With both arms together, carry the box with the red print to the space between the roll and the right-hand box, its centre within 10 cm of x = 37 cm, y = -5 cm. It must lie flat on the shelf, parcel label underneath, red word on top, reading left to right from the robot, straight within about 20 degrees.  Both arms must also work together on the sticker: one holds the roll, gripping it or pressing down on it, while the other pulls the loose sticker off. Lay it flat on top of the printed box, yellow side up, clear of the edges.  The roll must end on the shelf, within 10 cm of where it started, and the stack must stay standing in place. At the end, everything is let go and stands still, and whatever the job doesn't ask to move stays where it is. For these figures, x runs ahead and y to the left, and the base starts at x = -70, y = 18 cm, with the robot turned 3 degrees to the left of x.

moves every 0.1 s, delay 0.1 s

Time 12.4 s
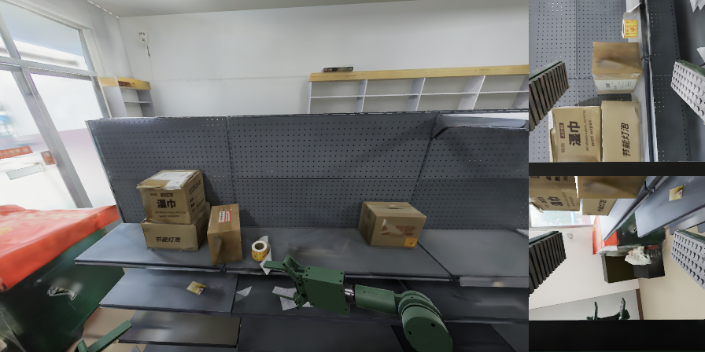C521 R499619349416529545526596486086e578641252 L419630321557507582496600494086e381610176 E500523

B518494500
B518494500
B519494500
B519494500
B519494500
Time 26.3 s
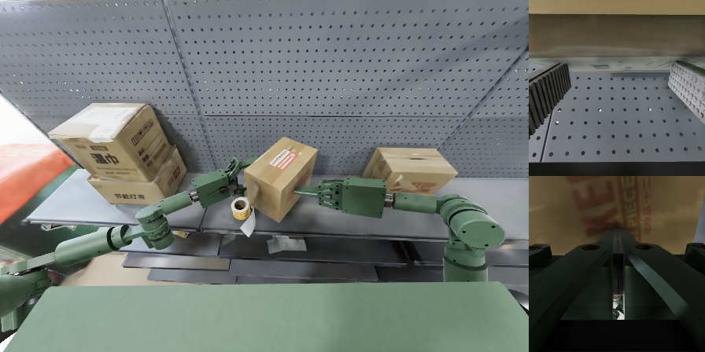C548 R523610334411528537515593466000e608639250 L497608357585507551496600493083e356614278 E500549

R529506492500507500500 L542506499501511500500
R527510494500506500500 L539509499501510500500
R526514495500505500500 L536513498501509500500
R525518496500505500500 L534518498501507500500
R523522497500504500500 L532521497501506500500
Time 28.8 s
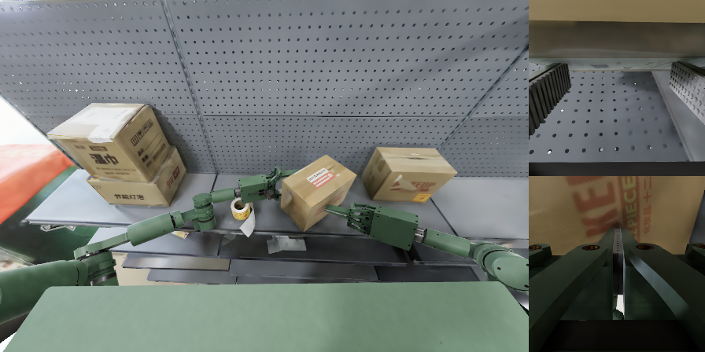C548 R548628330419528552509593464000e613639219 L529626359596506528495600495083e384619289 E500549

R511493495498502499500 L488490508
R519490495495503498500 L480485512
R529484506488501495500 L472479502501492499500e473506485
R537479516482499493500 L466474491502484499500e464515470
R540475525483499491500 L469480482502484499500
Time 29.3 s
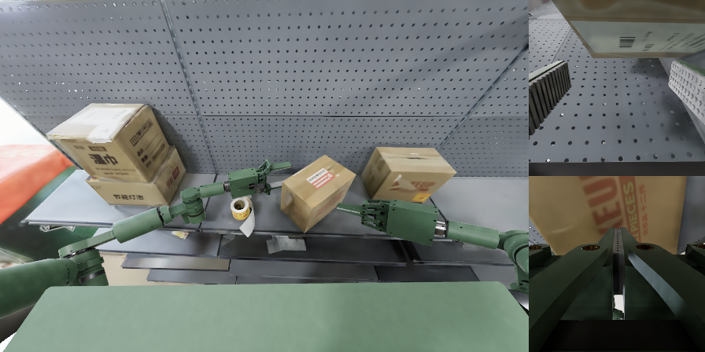C548 R558623330422540548513585449000e624636232 L519618361594505534496600496083e376618287 E500549

R539475529483500491500 L474485478502485499500
R535475533485500492500 L482496473501487499500
R531475537485499493500 L489504469500489499500
R522481537486499494500 L496509470500491499500e512532454
R515486536488500494500 L501513471501493499500e522536445
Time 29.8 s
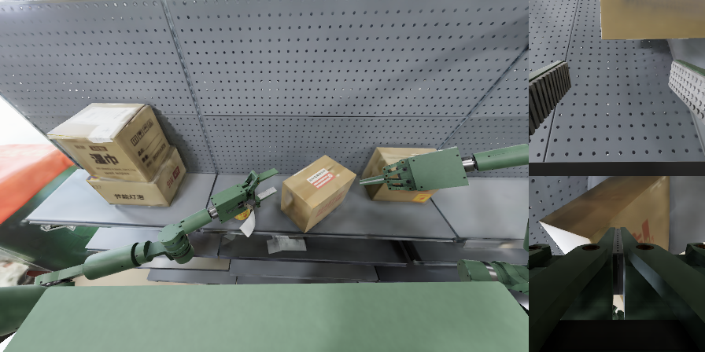C548 R576612346429565529526561425000e644616276 L508614348582502558498600499083e368626270 E500549

R504500531489500495500 L506517476499493498500
R494510528491500496500 L510519480499494499500
R487519525492499496500 L513521483500495500495
R482525523493499497500 L514523486500495500495e544517434
R484523520494500498500 L513520488500495499494e547511432
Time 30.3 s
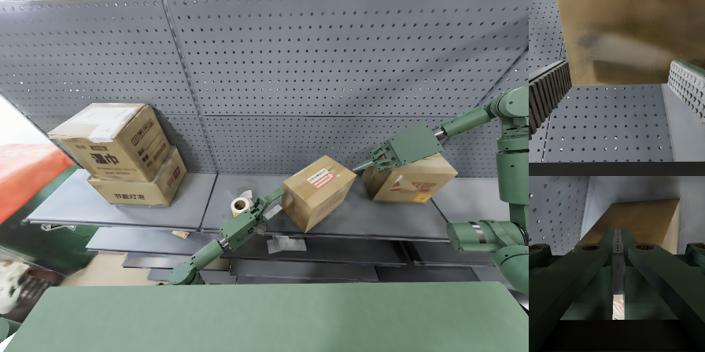C548 R575617362435575515531543415000e639601295 L513623336575501567499600500080e383640244 E500549

R486519517494500498500 L510518490499495499500
R490512511496500498500 L507512493
R494507506 L504507496e525496469
R498503503 L502503498e518496477
Re494501502
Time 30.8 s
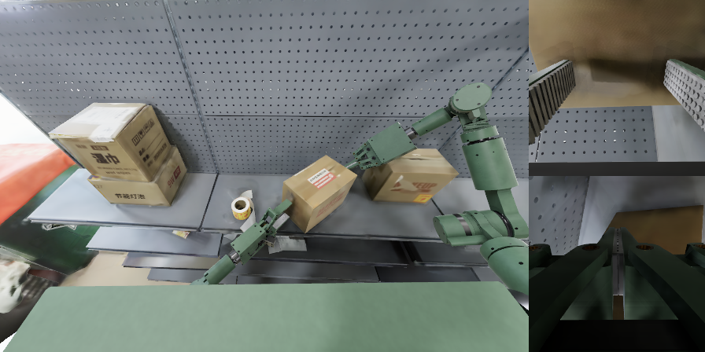C548 R569625369438578510532537413000e632599300 L517630332571500570499600500077e401642220 E500549

Re495501502
hold
hold
hold
hold
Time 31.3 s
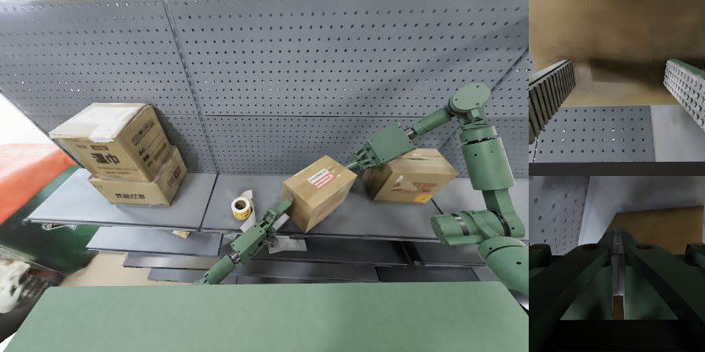C548 R569625369438578510532536413000e631599300 L517630332571500570499600500077e402641218 E500549

hold
L501499500e503499498
L503499499e493502511
L504499499e479504530
L502499499e472503540
L498499500e471500542
L495500501e475497536
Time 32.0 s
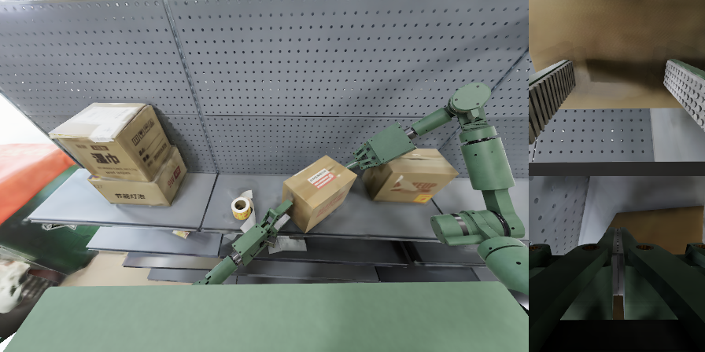C548 R569625369438578510532537413000e631599300 L518630332571501571500600499077e395642229 E500549

L496500501e485497523
Le495498509
hold
hold
hold
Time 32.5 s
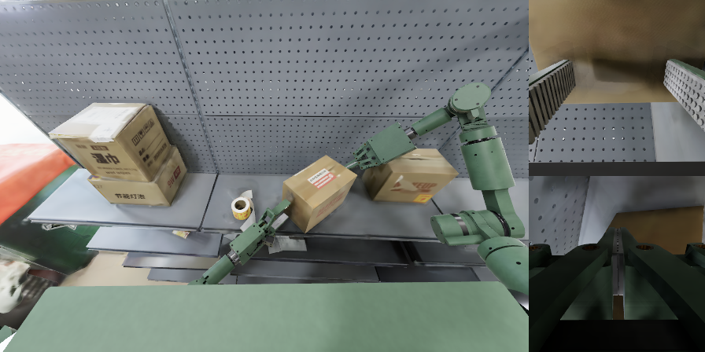C548 R569625369438578510532537413000e631599300 L517630332571500570500600500077e387642239 E500549

hold
hold
R496500497 L505500501500498500500
R493500494 L509500502
R491500492 L513499502500498499500e526503480
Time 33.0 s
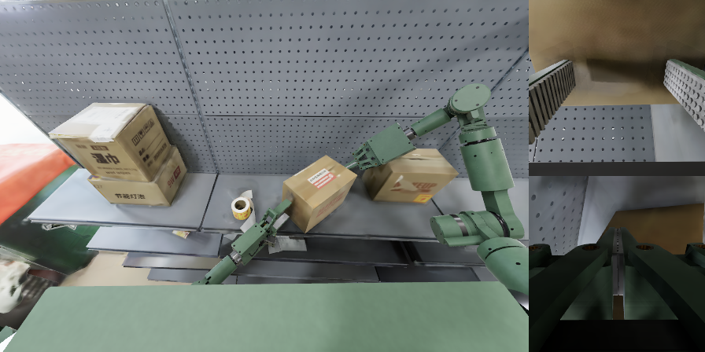C548 R568625369438578510532537413000e631599300 L517630333570500571499600500077e389642239 E500549

R489500491 L514499504501497500500e532502474
R492500494 L508501503
R496500498 L504500502
R498500499 L502500501e509499488
Le507499488
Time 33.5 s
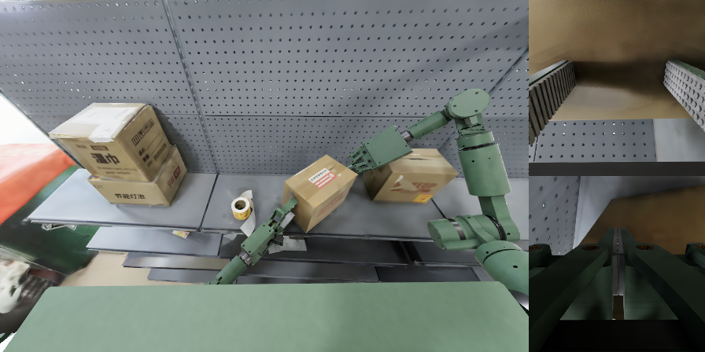C548 R565625366438578510532537413000e630602299 L523630334568500573500600501077e399643232 E500549

Re495501502
Re495501502
R498500499
hold
hold
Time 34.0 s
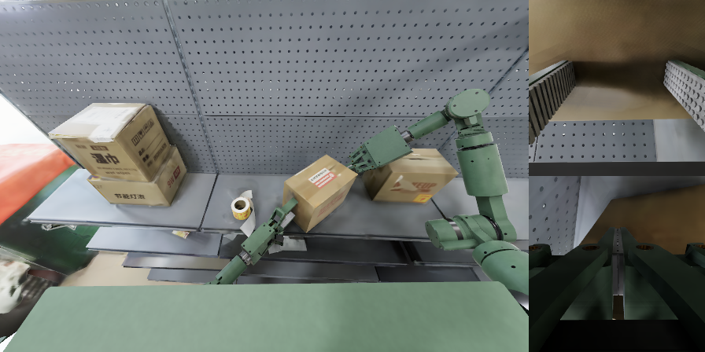C548 R565625366438578510532537413000e629602299 L523630334568500573500600501077e401643230 E500549

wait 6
R499497498 L500496501499501499500
R499493498 L500493501
R499488498500501501500 L499489502496500497500e511499488
R500485498500503502500 L499485503492501494500e508499495
R501488498500505503500 L498488504490502493500
R501491498500505503500 L499491505490502494500
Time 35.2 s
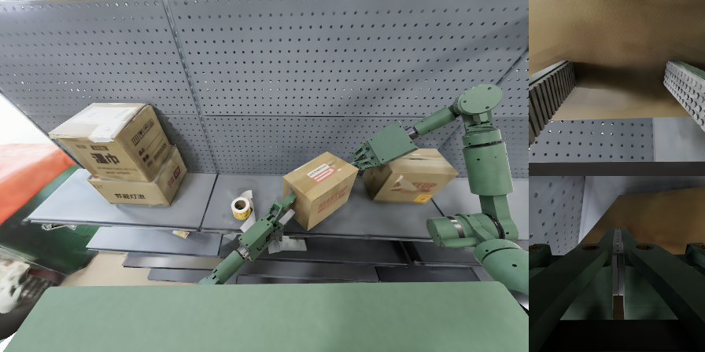C548 R565620365437577513528537411000e629602299 L522626335569502572506599491077e402642229 E500549

R502494497500505503500 L499493505489502493500e496500517
R502495497501506503500 L499494505487503493500e497499514
R502496497501507503500e499513491 L498495506486503494500
R502497497501507504500e499514490 L499495506485503494500
R502498497501507504500 L499496507484503494500
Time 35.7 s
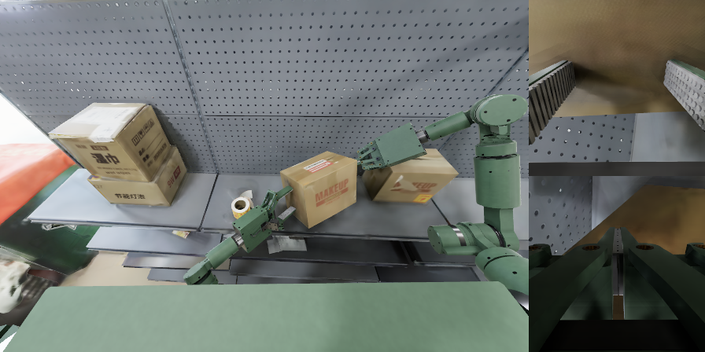C548 R567617364435574521516539409000e631606295 L521623338573509568517594469077e399642240 E500549

R503499497501507504500 L499496507484503494500e500496521
R502501496501507504500 L499498507483503495500e504495520
R503503496501507503500 L500499507482504496500
R503504496502507503500 L500499508482504497500
R502505495502508504500 L500500508483504498500e504490528
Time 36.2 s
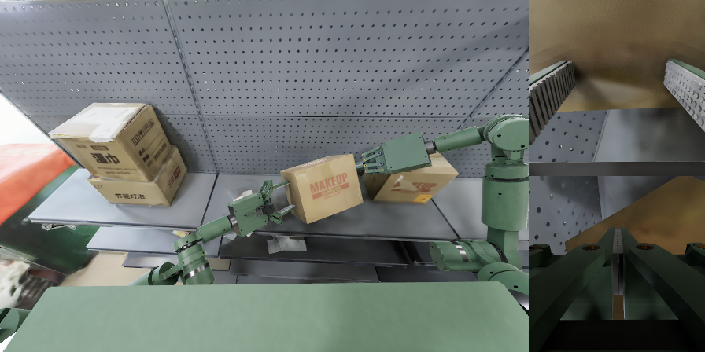C548 R569618363434568533498543410000e632615286 L520624342579525556523573435077e396639257 E500549

R502507495501508504500 L500502508482505499500e507489526
R503508495501507503500 L500502508482505499500
R503510494502507503500 L501502508483505500500
R502511494502507503500 L501505507482505501500
R501512494501507503500 L500505508483505502500e504480531
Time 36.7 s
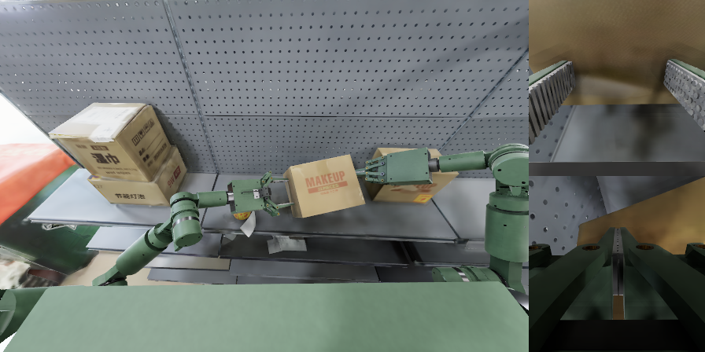C548 R572621362436562545483545413000e632624275 L520627346583540539518547414077e396632273 E500549

R501512494502507503500 L500506508484506502500e506479529
R502512494502506503500 L502505507485506502500
R501513493501505503500 L501506507486505503500
R501515494501505502500 L501509506487505503500
R501517494502505502500 L501511505487506503500
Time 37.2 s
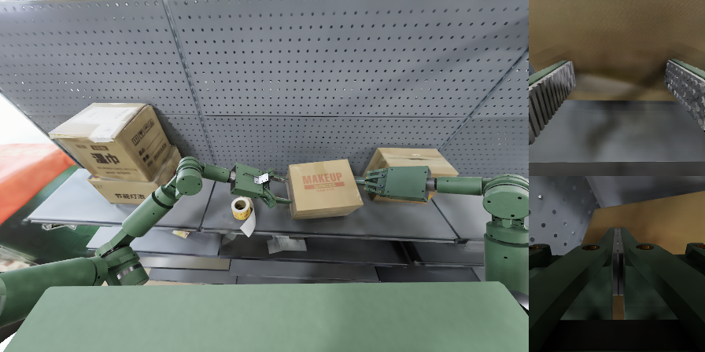C548 R573629359440557556468547418000e629633259 L520633350583554513506515401077e399619290 E500549

R500516495501504502500 L501510504490505502500
R499515496500503501500 L502509504493503502500
R499510498 L501507502497501501500
R498506498 L501504500
R498503499 L501502499
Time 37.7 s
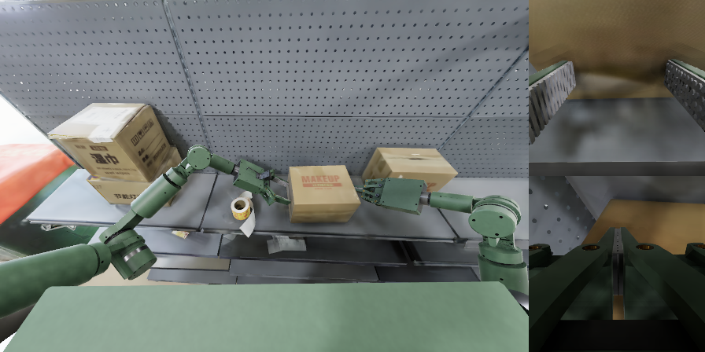C548 R574635357442555561462548421000e625637248 L520638352582557500500500400077e403611297 E500549

hold
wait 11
R503498499 L497497497
R508496499 L493495496500499500500
R513487498499499500514 L483491493500494499500
R515480497498499500506 L475486489501490497500
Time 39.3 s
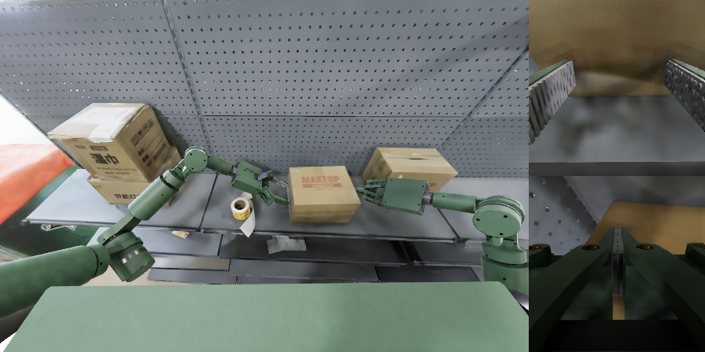C548 R575635357442555560463548421000e626637248 L519638351582557501501500400077e401613296 E500549

R506467496496497499510 L471481486503484493500
R496458493494495498505 L468477486504478490500
R489458495494495498513 L468481485503479490500
R483463496494495498511 L470484485502481491500
R472472498494494498508 L472491487502485493500
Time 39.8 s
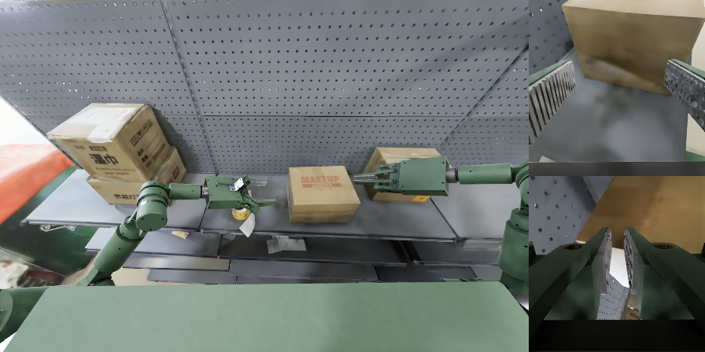C548 R575617353439563548471539413014e634625271 L501625344583543535537504407077e388632270 E500549

R462481500493494498500 L475497489502488494500
R454490502493494498500 L477503491501491496500
R447495503493494498500 L478506492500493497500
R445498503493494498500 L478507494500493497500
R445498503493494498500 L478508494501494497500e487501463
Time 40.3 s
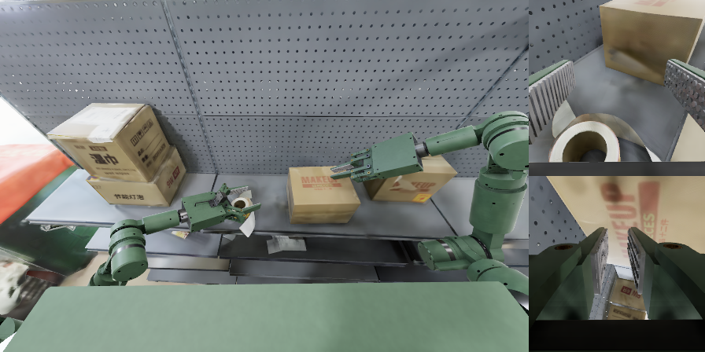C548 R551611353437571532483527405018e623613292 L487624339577534553556503417077e386641243 E500549

R445498503492494498500 L478508494501494497505e485499464
R445498503492493498500e456479523 L478508494500494497505
R446500502492494498500e454480518 L479508494501494497506
R446501501493494499500 L480508494501494498505
R451505501494495499500 L482510493500495498505
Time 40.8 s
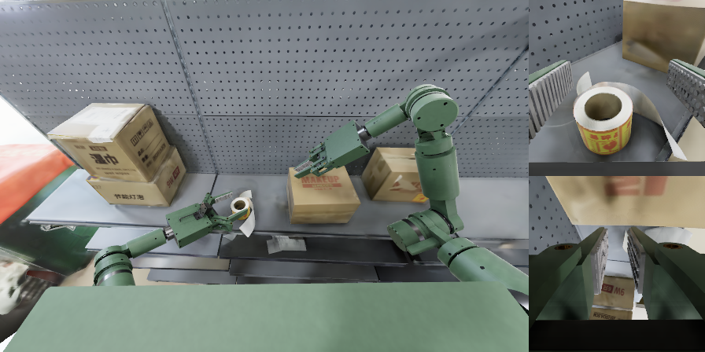C548 R524611354438577515494514401018e604603304 L476627337573528562565502424080e382640224 E500549

R456509501494496498500 L485510494500496498500e485491476
R461515501495496498510 L487511495e483491483
R464519501497497499510e468496497 L490512495500498500500
R468523500497498499515e470502493 L492512495
R469526497497497500510 L494513495e480491494
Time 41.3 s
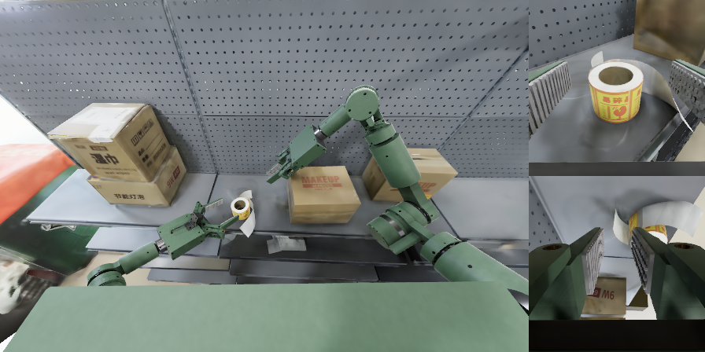C548 R498619355439579502502504400027e586596306 L468633334569526568570500429083e377636211 E500549

R475524498498498500512 L495511497e479492499
R480521499498499499507 L496510496
R487514499499499499507 L497507497
R492508499 L499504499
R496504500
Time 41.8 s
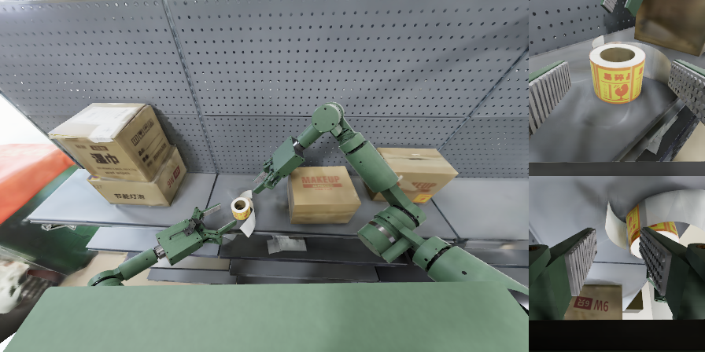C548 R487630354440580498505501400039e579596304 L466638332569526568570500429083e370633208 E500549

hold
hold
hold
L502502502
L504505504
R501500500 L509508508
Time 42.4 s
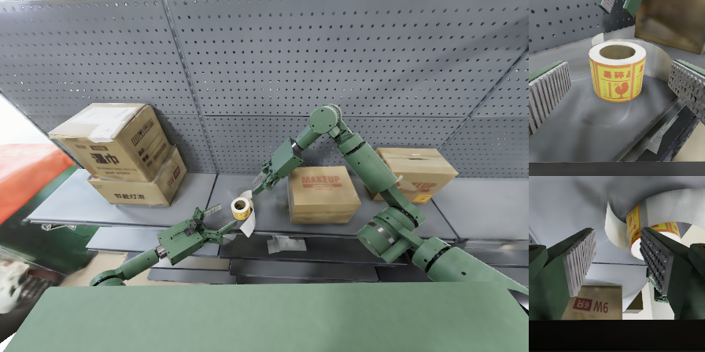C548 R487631354440580497505500400040e578596304 L466639333569526568570500429083e371634209 E500549

R501501500499500499500 L513510512
R502503499500500497495 L513507512e506506516
R504504499500500495495 L512504511e505505516
R504504499500500496491 L511503510
R503503499500500496495 L510502510
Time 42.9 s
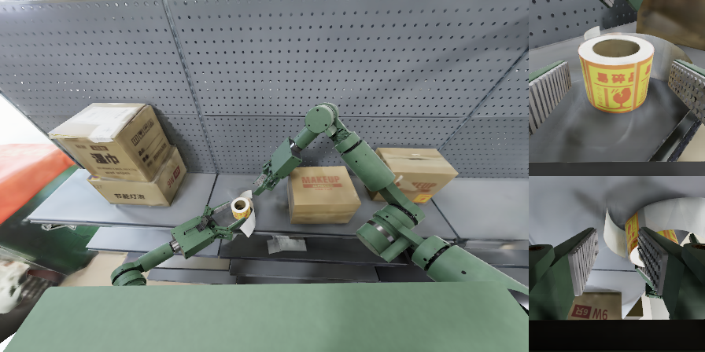C548 R488632354444583497505500400035e577595304 L473643338569526568570501429083e374637215 E500549

R502503499e493498498 L507501507
Re494501497 L504500504
L502500502500500500478
L500499501500500500478
L500499500500500499483
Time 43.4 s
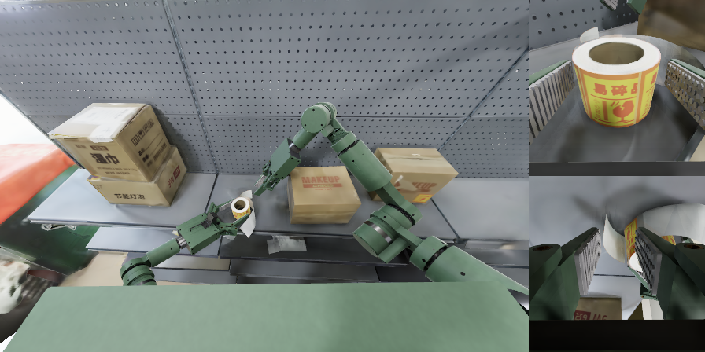C548 R489633354446584497505500400031e575594303 L475644341569526568570501429072e377638218 E500549

L500500500500500499495
L500501500499500500495
L500500500500500500495
L500499500500500500505
hold
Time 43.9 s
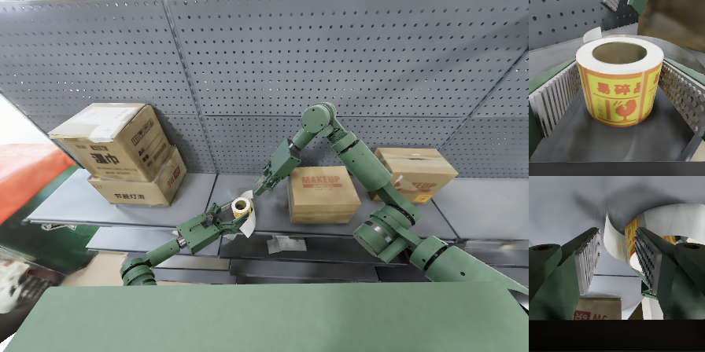C548 R489633353446584497505500400031e575595303 L475644341569526568570500429066e376638219 E500549

L500500499500504500500
L501500498500508500500
L500500498500512500500
L500500498500516500500
L499500499501513502500
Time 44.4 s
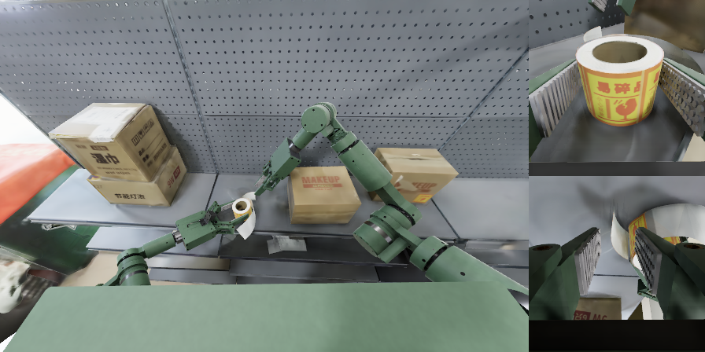C548 R489633353446584497505500400031e575595303 L476644340579525557559499419067e361632231 E500549

L498500500501509502500
R494510500 L499500499500505501500
R488520500 Le493492508
R489519498
R490516498
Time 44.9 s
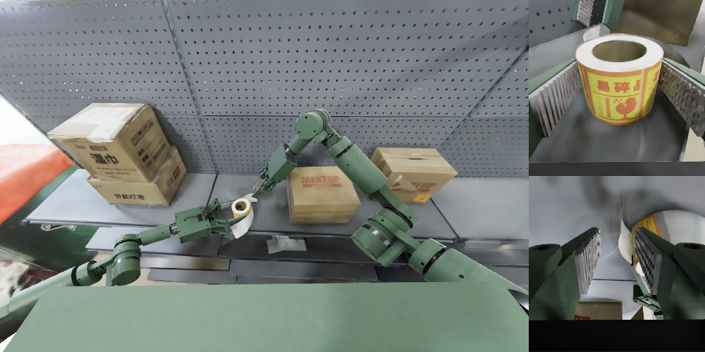C548 R486637354446584497505500400031e574596302 L475644340584526547549500413067e345621248 E500549

R493511499
R496507499
R498503500
hold
hold
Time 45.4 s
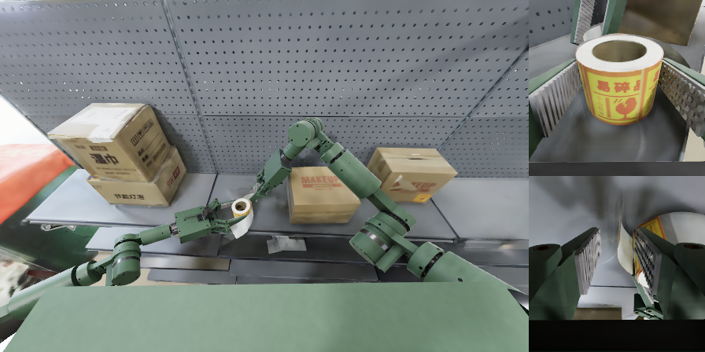C548 R483643353447584497505500400031e572597301 L475644340584526547549500413067e345621248 E500549

hold
R500500500500500499469
R500500500500500499469
R500499500500500500481
hold
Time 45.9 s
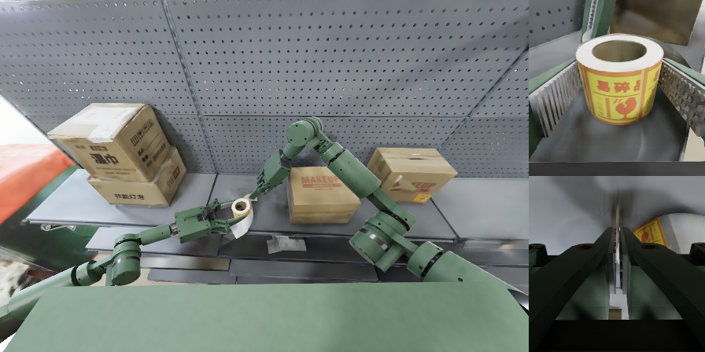C548 R483643353447585497505500400002e572597301 L475644340584526547549500413067e345621248 E500549

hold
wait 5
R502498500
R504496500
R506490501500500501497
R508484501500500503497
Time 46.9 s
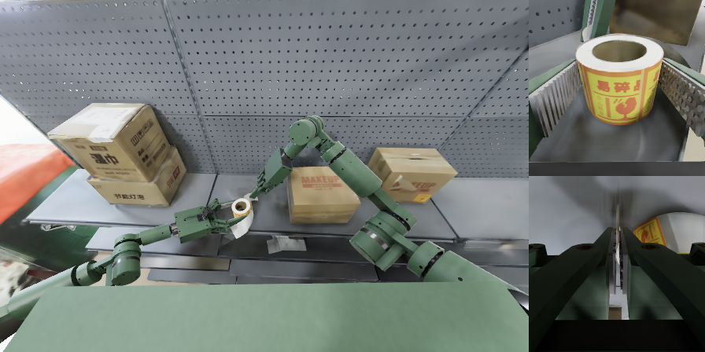C548 R484641353447585497505500400002e573597301 L476644339584526547549500413067e345621248 E500549

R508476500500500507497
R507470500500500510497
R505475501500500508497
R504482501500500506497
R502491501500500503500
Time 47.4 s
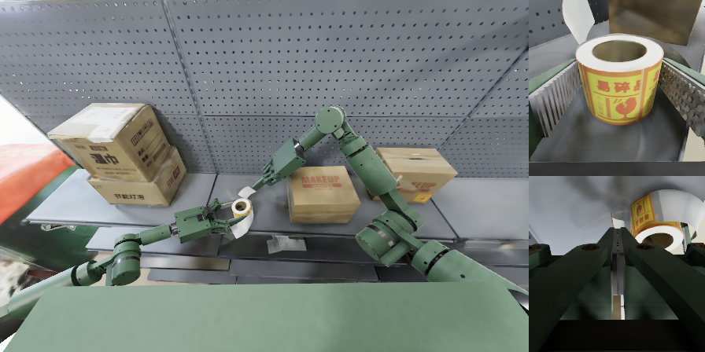C548 R487629353436577497505500400000e578599302 L476644339584526547549500413067e345621248 E500549

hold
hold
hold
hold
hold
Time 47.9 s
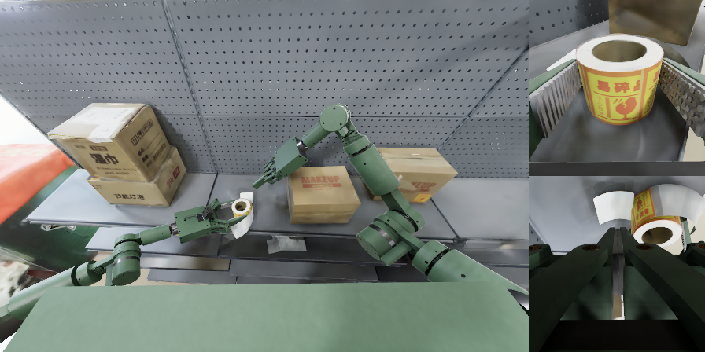C548 R487627354435576497505500400000e579599302 L476644339584526547549500413067e345620248 E500549

hold
L499500497
L498500495
L493500493
L489500491
L485501492
L482501493
